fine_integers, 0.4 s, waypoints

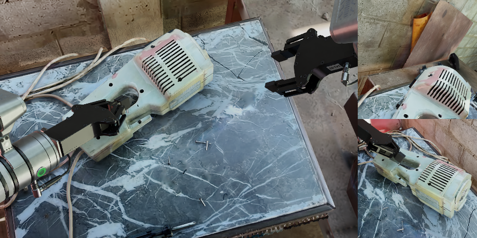R 403 -204 152, 31 53 -79, 87 -49 1, 45. L 438 22 94, 45 -79 -42, -64 -62 46, 3. Camera 119 21 790, 36 -10 -93, -26 -96 0
40273,-20444,15207,-23322,-13640,-8033,4537,43830,2190,9419,20789,-5452,9637,300

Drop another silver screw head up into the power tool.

40250,-20424,15205,-23325,-13637,-8037,4592,46332,3078,9965,18721,-7102,12214,0
